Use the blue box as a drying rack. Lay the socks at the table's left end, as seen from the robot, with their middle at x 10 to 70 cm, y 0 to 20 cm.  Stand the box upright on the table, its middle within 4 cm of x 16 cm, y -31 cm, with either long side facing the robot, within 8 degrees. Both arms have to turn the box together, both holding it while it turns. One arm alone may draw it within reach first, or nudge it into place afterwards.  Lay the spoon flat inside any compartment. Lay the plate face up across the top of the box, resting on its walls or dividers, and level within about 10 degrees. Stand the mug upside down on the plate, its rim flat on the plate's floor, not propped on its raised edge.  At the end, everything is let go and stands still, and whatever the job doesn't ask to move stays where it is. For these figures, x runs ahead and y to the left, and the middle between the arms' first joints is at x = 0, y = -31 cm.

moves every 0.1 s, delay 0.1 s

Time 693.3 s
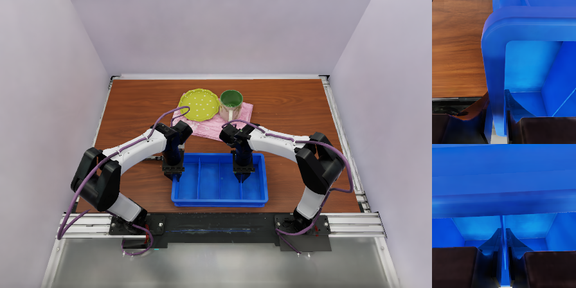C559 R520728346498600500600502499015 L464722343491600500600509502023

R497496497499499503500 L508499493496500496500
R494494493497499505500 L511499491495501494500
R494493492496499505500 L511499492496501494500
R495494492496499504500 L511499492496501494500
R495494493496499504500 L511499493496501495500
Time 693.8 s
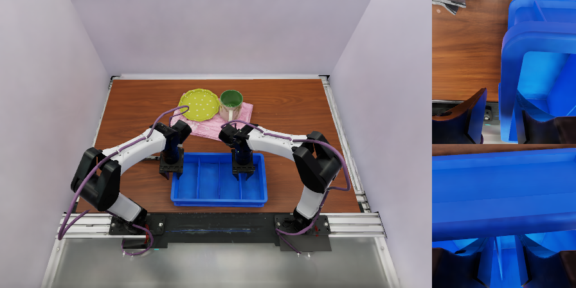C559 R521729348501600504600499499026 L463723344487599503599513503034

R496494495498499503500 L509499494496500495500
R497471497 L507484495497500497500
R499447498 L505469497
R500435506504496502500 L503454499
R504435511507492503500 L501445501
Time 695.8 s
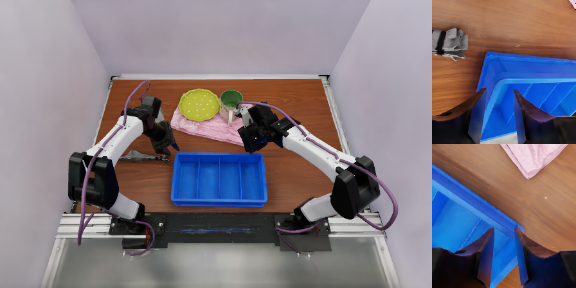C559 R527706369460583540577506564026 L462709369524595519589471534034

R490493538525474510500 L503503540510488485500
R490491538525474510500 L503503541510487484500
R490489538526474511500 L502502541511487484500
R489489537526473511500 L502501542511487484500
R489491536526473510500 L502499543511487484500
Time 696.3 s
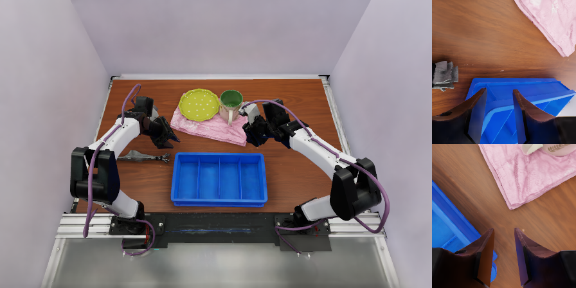C559 R529705378442568544558496581026 L462712380534589530578455544034

R489493535525473510500 L502499543512488484500
R489497534524473509500 L501498542512488484500
R490498532523473509500 L500497542512487485500
R491497531524473509500 L500496543512487485500
R491495529524473510500 L499495544513487485500
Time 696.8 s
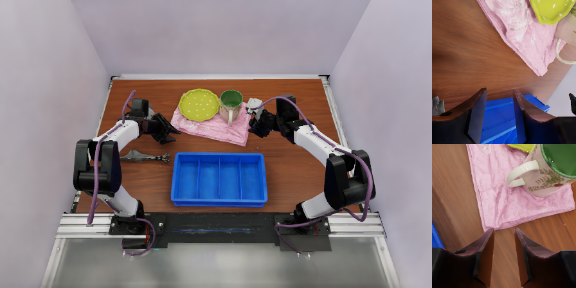C559 R530705389425552541537481591026 L461715392542581542563441551034

R491492530525473510500 L499495544513487484500
R491489531526472510500 L498494544513487484500
R491485533527472511500 L498493544513487484500
R491484531527473511500 L499495544514488485500
R492487526524475510500 L499497542513489487500
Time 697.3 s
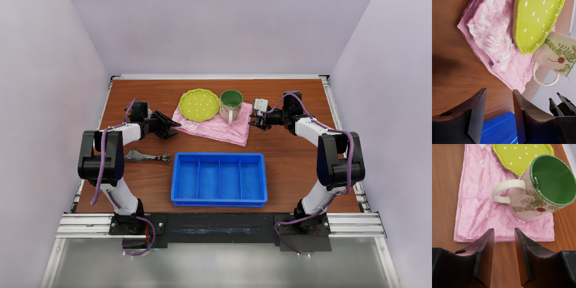C559 R532706398411536528515464592026 L460719404546570554544429555034

R492489519520479508500 L500497536512491489500
R493491514517482507500 L501496530511493492500
R495495509512485506500 L501495524510495495500
R496500506508488506500 L502496520509497497500
R497503505505490505500 L502498517507498498500
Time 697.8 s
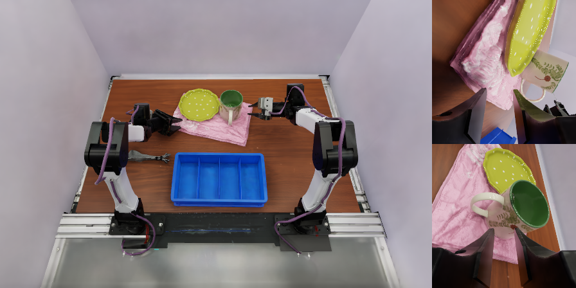C559 R532703406405525517500445583026 L461723412547563562532422554034

R497505503504491504500 L501498516507498499500
R497504504503492504500 L502497516507498499500
R497503504503492504500 L503495516507498499500
R498505504502493504500 L503495517507498500500
R498506503501494503500 L503493516507499500500
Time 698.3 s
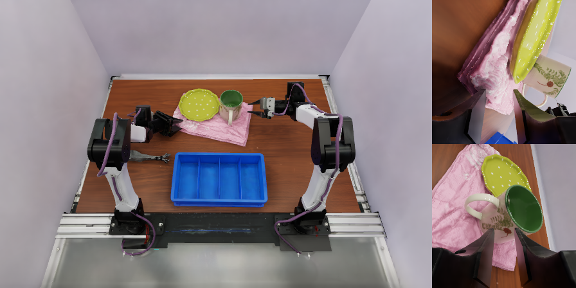C559 R532703408403522512496439579026 L461727414548562562530422555034

R498506501500495503500 L502490515507499500500
R498506500499496503500 L501490514507499500500
R498506500498496503500 L501490513506499501500
R498506501498497503500 L501490513506499501500
R498506501497497503500 L501490513506499501500
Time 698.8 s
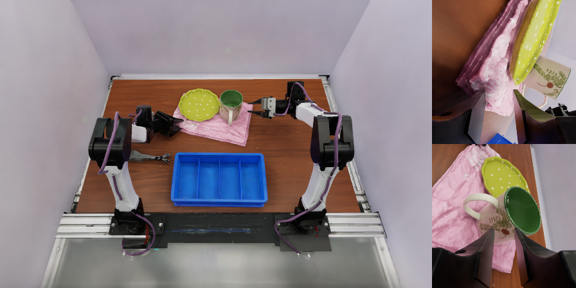C559 R532703409403521509494437578026 L461727414548561563530421554034

R498506500497498502500 L501491512506499501500
R499503499 L500491509505499500500
L500493506504499500500
R499498500 L500496503
L500498501
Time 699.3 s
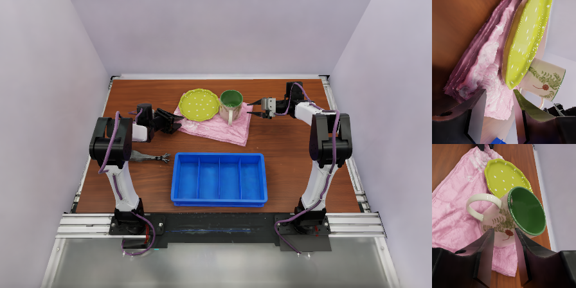C559 R532705408402519506493439579026 L462725417547558566530419550034

hold
hold
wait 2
R493499506501497500500 L505503503
R485499511501494500500 L509506507
R479501513500493500500 L512507512
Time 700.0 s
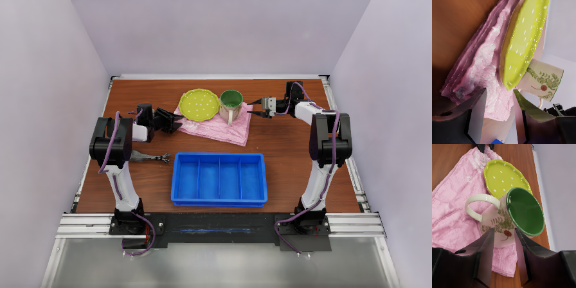C559 R532704410402519506493438578026 L462725418547558567530418549034

R476506507498492500500 L512507514
R478509498496493500500 L507505511
R482507496497495500500 L505501511
R485506495497497500500 L504500511
R486505495 L505500512
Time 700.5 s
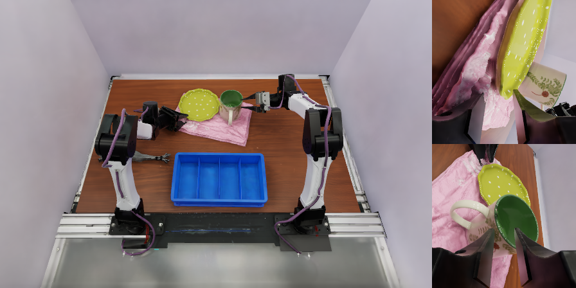C559 R526704414402519500488437577026 L466727422547558567530418549034

R487505496 L504502508
R488506497 L503504505
R489507498 L503505504
R488509497 L504504506
R487511497497500499500 L505505506497500500500
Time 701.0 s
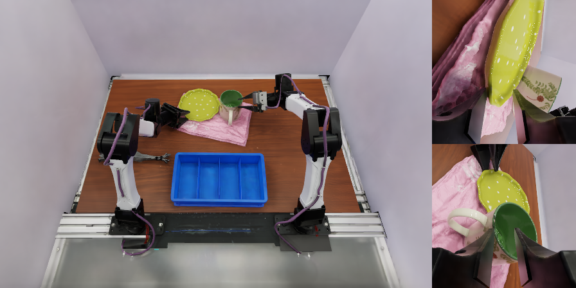C559 R523703414402518498487436576026 L468725425547556568530417548034

R489512496497501499500 L503505504497500500500
R493513496496501499500 L502504502
R496514496496502498500 L501503501
R498512497496502498500 L501502500
R498512497497502498500 L500502500
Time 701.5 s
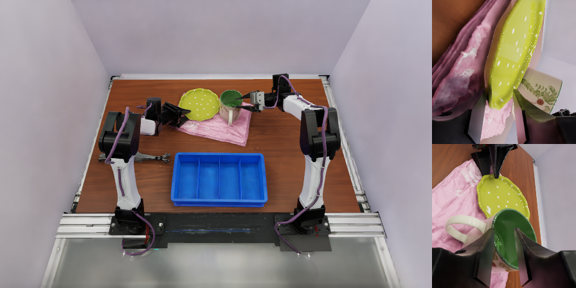C559 R520703414402517498487436576026 L469726427547557567530418549034

R498513497496501498500 L500502500
R498511497497501498500 L500502500
R498506500 L501502500
R500505500 L500502500
R501504500
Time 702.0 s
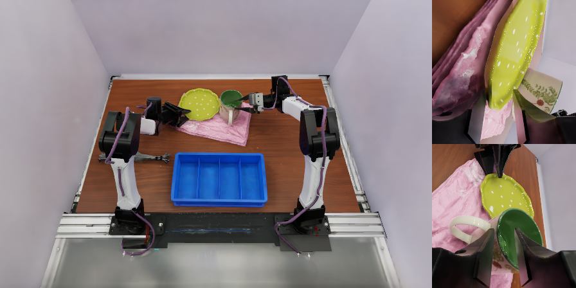C559 R519705413402518498487438577026 L469726427547558567530418549034

R501503500
R501503500
hold
hold
hold
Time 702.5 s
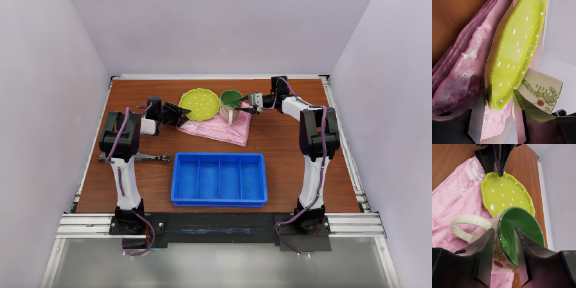C559 R520706413402519498487439578026 L469726427547558567530418550034

hold
hold
hold
R500499499500500500474 L500501499500500501466
R500499500500500500474 L500501499500500501466
R500499500500500500484 L500499500501500500477
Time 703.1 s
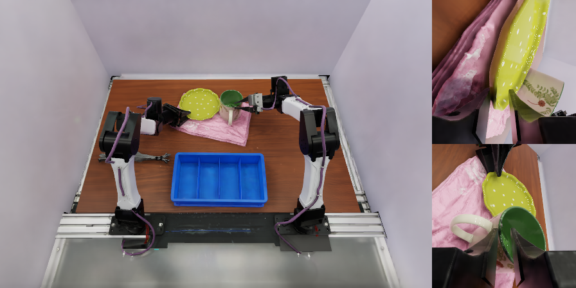C559 R520706413402519498487439578009 L469728426546559566530420551016

L501493502503500499493
L501492502503500499493
L501493502503500499493
L501493502
L501493502
L501493502
L501493502
L501493502
L501493502
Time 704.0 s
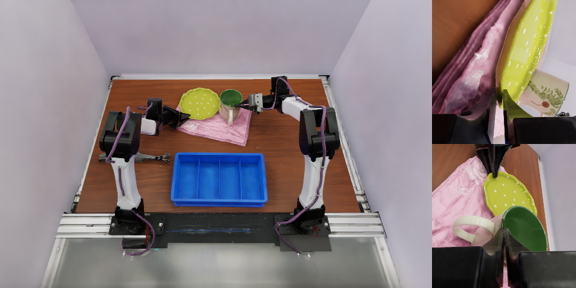C559 R520706413402519498487439578001 L469729426546560565531420552008

R501484496 L499490503
R502470493 L496486503
R503455489 L494482504
R502454490 L494482504
R503444489503500501500 L493476504
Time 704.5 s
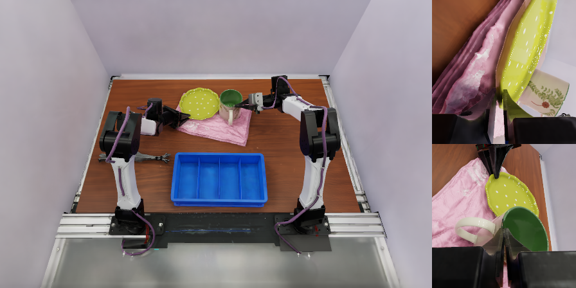C559 R520704412402520498486442580001 L469729426546560566531420552008

R503440490504500501500 L491470505
R503435489504500501500 L489465505
R503443491505500501500 L489465506
R504442489505500501500 L488459509504502499493
R504443488504500501500 L489453511505502499493
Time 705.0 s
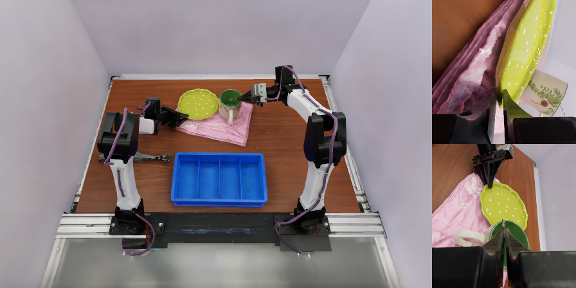C559 R520689409402520498486441580001 L467728425545562564530422555008

R505439487503500501500 L489447512506503499493
R504446488504500501500 L491448511507503498493
R501449479501506501500 L490441511508503498493
R497454471496513500500 L489436511508504498493
R494461467492519500500 L487431511508504498493
